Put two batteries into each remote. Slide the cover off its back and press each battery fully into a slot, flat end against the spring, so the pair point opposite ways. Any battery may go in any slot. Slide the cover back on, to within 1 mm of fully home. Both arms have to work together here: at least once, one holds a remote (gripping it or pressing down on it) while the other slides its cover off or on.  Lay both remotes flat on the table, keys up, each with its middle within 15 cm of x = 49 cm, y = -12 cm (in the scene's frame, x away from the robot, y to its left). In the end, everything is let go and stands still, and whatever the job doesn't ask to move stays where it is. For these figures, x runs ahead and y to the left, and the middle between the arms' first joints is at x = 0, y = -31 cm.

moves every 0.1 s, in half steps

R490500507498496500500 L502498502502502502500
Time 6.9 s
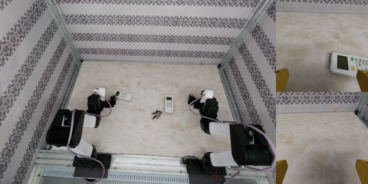C558 R595694366514536592599498486093 L448701374517540590599495484094

R481500515498492500500 L502496502504506504500
R458498533496484498500 L506490504507514510500
R435494552494474496500 L510484505511520515500
R441488550496476496500 L510484507513520515500
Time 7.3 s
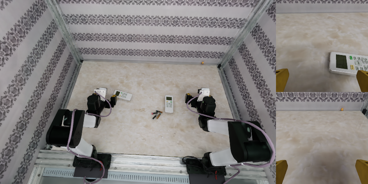C558 R589695370508539592600497493093 L449701373519540590598498480094

R437490548496474496500 L511478509515522517500
R433498544494472494500 L513472511519526519500
R417500553492468495500 L515466513523530521500
R436498540494474496500 L513466515521524517500
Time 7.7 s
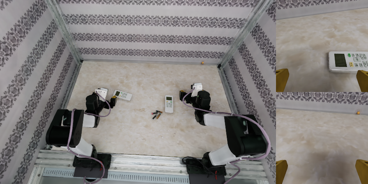C558 R579695377496541591600496506093 L449700373524538589596506471094

R434496538496474496500 L515464515523526517500
R430500536494472494500 L515460517525526518500
R413500544494468494500 L513456519529528520500
R432496534496474496500 L513458519525524516500
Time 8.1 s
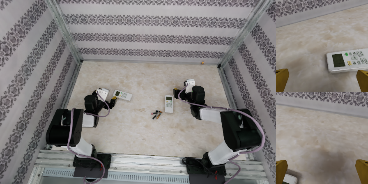C558 R569695383485544589598495518093 L451699373530536588591515462094

R430498528496474496500 L513454519527524518500
R426502527494472494500 L513450519529526520500
R408502534494466494500 L513446521533528522500
R427500525496472496500 L511450521529522516500
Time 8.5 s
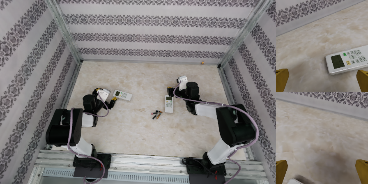C558 R558695387475546585595495531093 L452697373536533587586525455094

R427502521494474496500 L511448519531524518500
R421506517494472494500 L511450517531524518500
R403504522494466494500 L511450517533526522500
R425504515496472496500 L511454517529522516500
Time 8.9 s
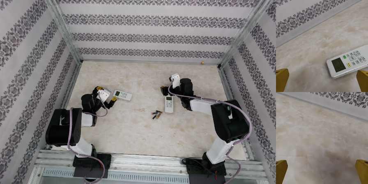C558 R547696389465549580590495543093 L453695373541529586580534450094

R427506511494474496500 L511454515531522518500
R420508509494472496500 L509452515533524520500
R403506512494468496500 L509450513535526522500
R422504507496472496500 L509454513531522518500
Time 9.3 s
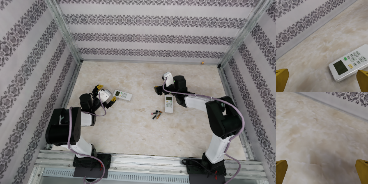C558 R537697391457551575585495552093 L453693373546525585573543448094

R424506501496472496500 L509456511531522518500
R420510499494472496500 L509456511531522520500
R404510500494468496500 L509454509535524522500
R422508497496472496500 L507458512531520518500
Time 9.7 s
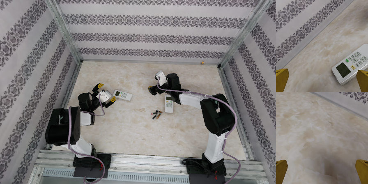C558 R524697391447553567577496564093 L454690373552521583564555447094

R423508491496472496500 L508460507531520518500
R421510487494472496500 L506460508531522520500
R405512488494466496500 L506456506535524522500
R423510487496472498500 L504460508531518516500
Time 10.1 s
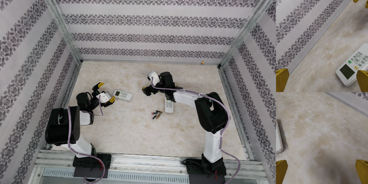C558 R512698390440554558568496573093 L454688373556517581556564448094

R425512481494472498500 L506462506531520518500
R422514477494472496500 L506464504531520520500
R406512478494468498500 L504462502535522522500
R423510479496472498500 L504464504531518518500
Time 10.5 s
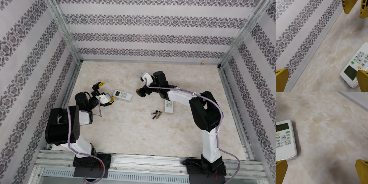C558 R501699388433556550558498581093 L455686372561513578547573451094

R426514471494472498500 L504466502531518518500
R426516469494470496500 L504464502533520520500
R412514465494466498500 L502464500535522522500
R428512468496472498500 L502468502529518516500
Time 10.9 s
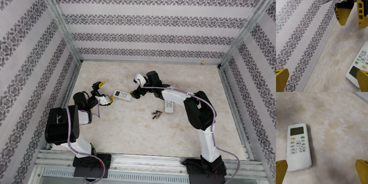C558 R490700384428556540548499588093 L455683371565510575538581456094

R434516464494474498500 L504470500531518518500
R444518467494476498500 L504470498531518518500
R442516474496476498500 L500470498533518520500
R450514473496480498500 L500472500529516516500
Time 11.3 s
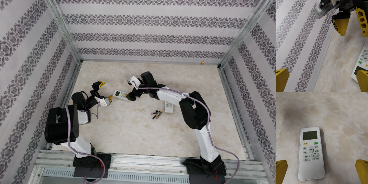C558 R483701381425557533540500592093 L455682370569508572531587462094

R456512475496482498500 L500470496533518520500
R462512476496484498500 L502472494535520522500
R469510482496486498500 L500472494535520522500
R477510485498488498500 L499472492537520522500
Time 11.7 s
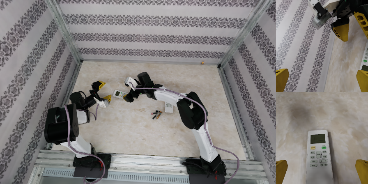C558 R478702378423558528535501594093 L455680369573504568520594472094

R483510489498490498500 L499474490540522524500
R487510491498492500500 L499476492537520522500
R487508491498492500500 L499476490537520522500
R488508493498494500500 L499476490537520522500
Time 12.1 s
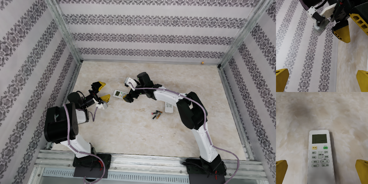C558 R478702378423558527534501594093 L455678367578501562510598485094

R488508493498494500500 L497480490533516520500
R490506493 L498482494527514516500
R492504495 L498486498519510513500
R496500496 L498488502513508509500
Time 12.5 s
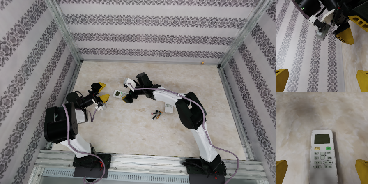C558 R476703377423558524531502595093 L455676365581500559503600495094

L498490504510506505500
L496492504506504504500
L496492504504504502500
L496494504
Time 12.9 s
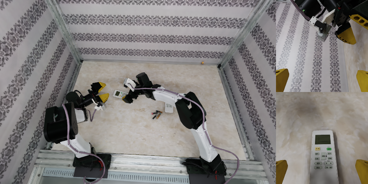C558 R476703377422558524531502595093 L455675365582500557501600498094

L498498502
hold
hold
hold
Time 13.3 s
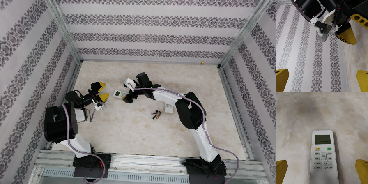C558 R476703377422558524531502595093 L455675365583500556501600498094

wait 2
R496504502
R492506504
R483518509500498500494
R475528512500498500494
R469540510500498498492
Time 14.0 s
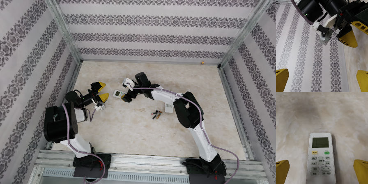C558 R473706379422558524531502595087 L454675365583500556501600498094

R470544506498498498495
R478530503
R486526503
R492522504
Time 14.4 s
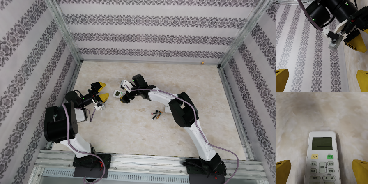C558 R470711379422559522529502596083 L454675365583500556501600498094

R492522504
R492524504
R492520504
R492514506
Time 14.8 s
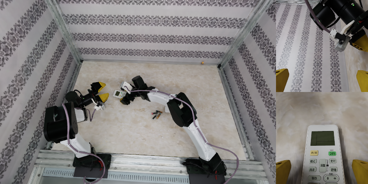C558 R470716379423561521529504596083 L454675365583500556501600498094

R492508506506500504500
R493504508506500506500
R491506509506500506500
R493502508506500506500
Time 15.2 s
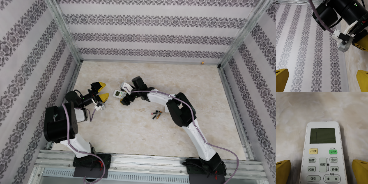C558 R470718379423561521529504596083 L454675365583500556501600498094

R493500508506500506500
R492496506506500506500
R492498506506500504500
R492496506506500504500
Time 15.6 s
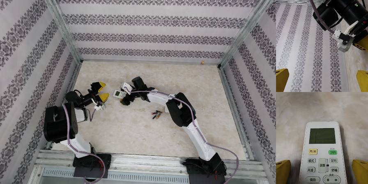C558 R470718379423560521529504596083 L454675365583500556501600498094

R494498506506500504500
R494496506506502504500
R496498504
hold
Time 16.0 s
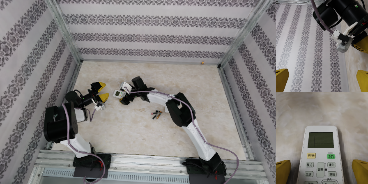C558 R469717380422558523529502596083 L454675365583500556501600498094

R500504500
R504508498
R506510498
R506510498
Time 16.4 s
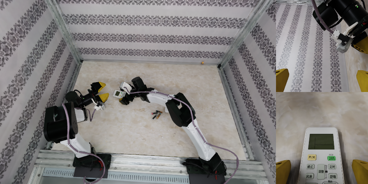C558 R469717380421557523529501596083 L454675365583500556501600498094

R504506500
hold
hold
hold
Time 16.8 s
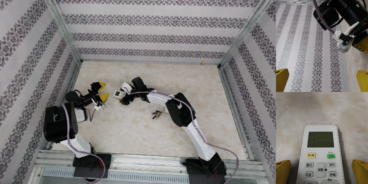C558 R469718380422558523530501596083 L454675365583500556501600498094

hold
R502500498498500500460
R500500498498498500460
R502500498498500500473
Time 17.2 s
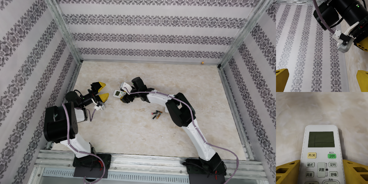C558 R469718380422558524530501596053 L454675366583500556501600498094

R502500498498500500485
R502500498498500500485
R502500498498498500485
R500492498
R500484498
R502464498
R502444498496500502490
R508422498492504506490
R514400497487506511490
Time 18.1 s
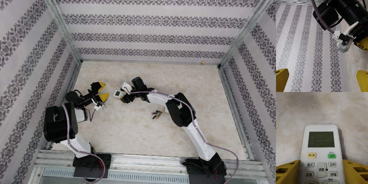C558 R470717379423559523531504595053 L454675366583500556501600498094

R522386497479510521490
R528376496476514532490
R534378496472518538490
R538380504471520544490
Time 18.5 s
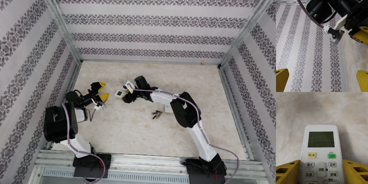C558 R474711375420558519538523590053 L454675366583500556501600498094

R538378506473520548490 L510500497500504500500
R536374504473518552490 L520500495500506500500
R536370500475516552490 L549500487500516500500
R536366496475514554490 L573500479500524500500
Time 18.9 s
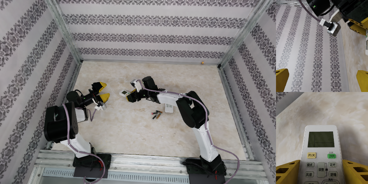C558 R482707373415549518543547577053 L458675365584500554501600498094

R534368492479512549490 L590500470500530500500
R532372492483510547490 L592500466500530500500
R528378492487506543490 L586500467500528500500
R529384488489504541490 L584500461500528500500
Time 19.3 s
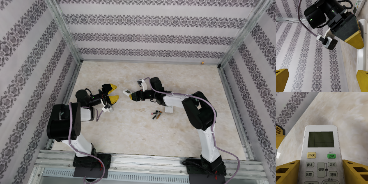C558 R487700370410539517541567563053 L472675360592500539501600498094

R533386486488504539490 L581500457500528500500
R535390482488504537490 L581500455500528500500
R537388480488502537490 L581500449500530500500
R539390476488502537490 L579500445500530500500
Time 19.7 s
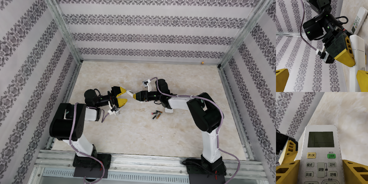C558 R492696366407532516536578551053 L483675354597500526501600498094

R540394473488500535490 L575500445500528500500
R542398469488500535490 L572500441500528500500
R542400465488498535490 L570500437500528500500
R542402463488498533490 L566500438500528500500
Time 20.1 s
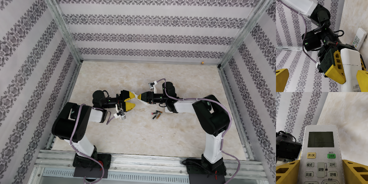C558 R499691359404523514527590534053 L497675344600500508501600498094

R547402455484496533490 L562500438500526500500
R553402447482496533490 L558500438502526500500
R543410455488494529490 L543502451500520500500
R543414451488494529490 L532502462500514500500
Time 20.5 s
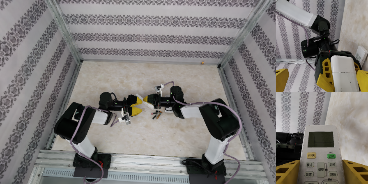C558 R507686351402515512517597517053 L505675336600499495500600498094

R541420449488492527490 L520502473500510500500
R545426445488492525490 L519502477500508502500
R532428466497494520490 L513502483500506502500
R526432470503494518490 L509502487
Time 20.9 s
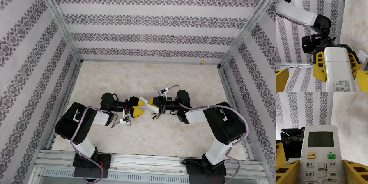C558 R512683344401509508509600503053 L507675333600499491501600499094

R524438472503496516490 L505502490
R526444468503496514490 L505502492
R524446474505496512490 L505502492
R521446479507496512490 L505502492
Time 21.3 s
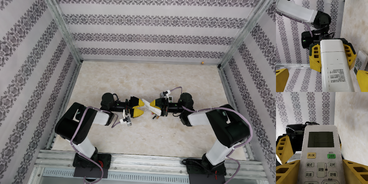C558 R514681340400506507506600497053 L507675333600500491500600500094

R519450485509498511490 L503502492
R519454485509498509490 L502498496
R519456485509498509490 L500496498
R519454485511498509490 L500494498
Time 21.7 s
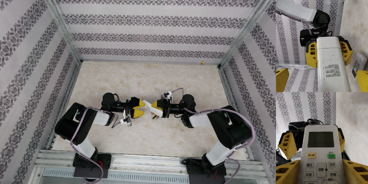C558 R516680337400504505504600492053 L508676332600500490499600497094

R517456487513498509490 L500496498
R513458491515500509490
R510460495514500507490
R510460499516500507490
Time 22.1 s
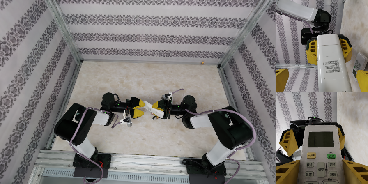C558 R517679335400503505503599490053 L508675332600500490499600498094

R510460499516500507490
R508460501516500507490
R508462501516502505490
R508468501514502505490
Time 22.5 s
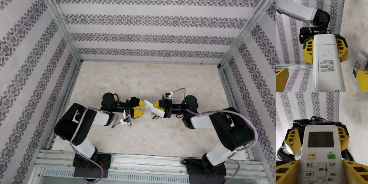C558 R517676335400501505501600494053 L508675332600500490499600498094

R504480500510500503490
R502494500
hold
hold
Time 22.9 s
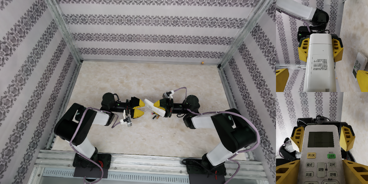C558 R518674335400500504500600497053 L508675332600500490499600498094

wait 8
L502498502
L504498506
L513496515500500498495
L519494523500500498495
L524494531
L522496537
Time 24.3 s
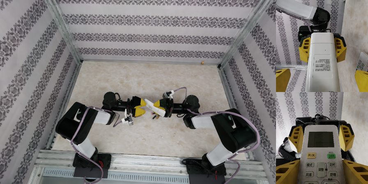C558 R518674335400500504500600498053 L510674333599500490500600500089

L518500533
L518504529494500500500
L518506527492500501500
L518506527492500501500
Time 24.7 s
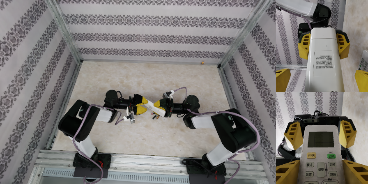C558 R518674335400500504500600498053 L512674337599499490501600501089

L513504523492500501500
L511502521494500500500
L511504521494500500500
L511506519492500501500
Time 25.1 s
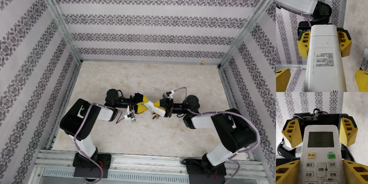C558 R518674335400500504500600498053 L513674338599499490501600501089

L509506517492500501500
L507504514492500501500
L507502514
L507504514
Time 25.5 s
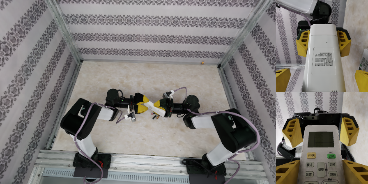C558 R518674335400500504500600498053 L513674338599499490501600500089

L507502514
L505502510
L502502506
hold
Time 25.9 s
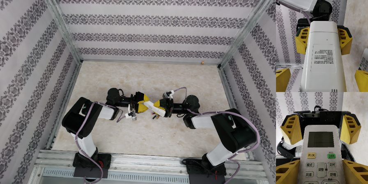C558 R518674335400500504500600498053 L514674340599499490501600497089

hold
hold
hold
hold
L500500500502500500460
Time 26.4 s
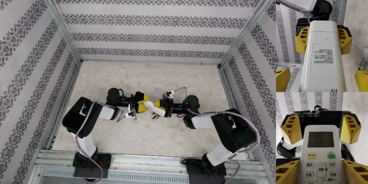C558 R518674335400500504500600497053 L514675340599499490501600497080

L500500500502500500460
L500500500502500500468
L500498500502500500485
L500498500502500500485
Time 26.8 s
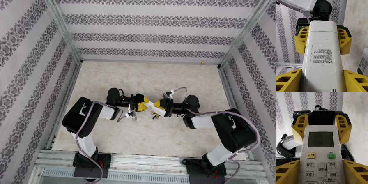C558 R518674335400500504500600498053 L514675340599499490501600497053

L500498500502500500485
R500502500500500500531
R500502500500500500531
R500502500500500500522
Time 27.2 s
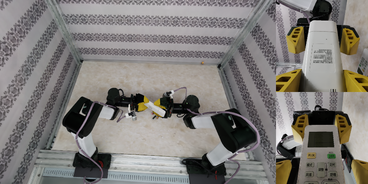C558 R518674335400500504500600498082 L514675340599499490501600497053

hold
hold
hold
R506500504 L498500498
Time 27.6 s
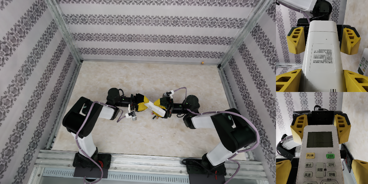C558 R518674335400500505500600497083 L514675340599499490501600498053

R510500505 L496500494
R525498510 L491500489
R533498512 L487500483
R539496512 L483508481492498504490
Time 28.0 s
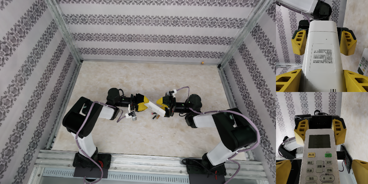C558 R521674338400500507500600497083 L514675340599499490501600498053

R539496510 L479514477488498507490
R526492504502494500500 L481524483477496511490
R516490501504494500500 L483538491467494516490
R498488506508496498500 L484554499457490523490
